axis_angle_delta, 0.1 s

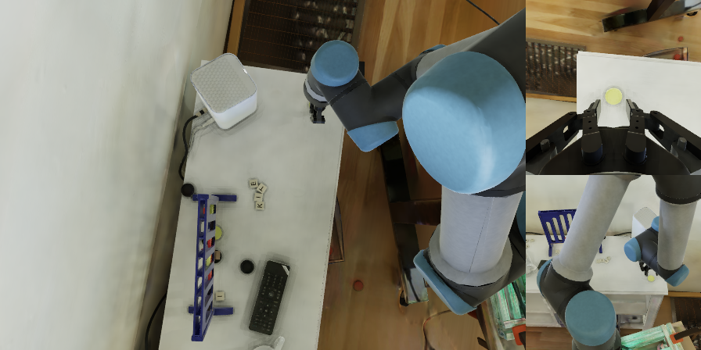R 277 -321 44, 0 -1 -100, 22 98 0, 40. Camera 440 -107 1088, -1 -6 -100, -98 18 0

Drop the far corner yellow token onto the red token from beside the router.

position: -0.1 0.0 -0.9
